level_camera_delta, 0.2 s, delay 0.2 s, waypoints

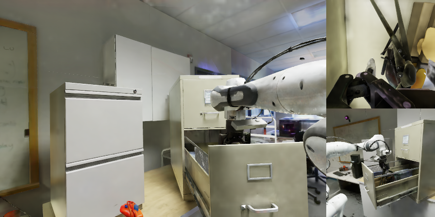R 322 211 734, 1 99 13, -99 3 -15, 77. Camera 555, 0 -2 100, 100 3 0

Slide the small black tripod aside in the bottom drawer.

R495511500501501502460
